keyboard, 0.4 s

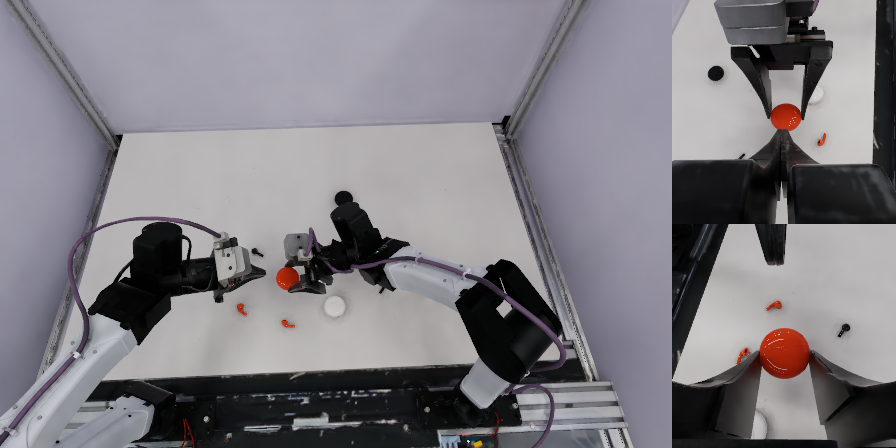R -93 790 332, -92 37 -12, -18 -12 98, 49. L -142 710 309, 88 37 31, 25 20 -95, 0. Camera 918, 0 86 50, 100 0 0

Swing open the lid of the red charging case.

R> a1 r1 w2 x42 L> d19 f18 w8
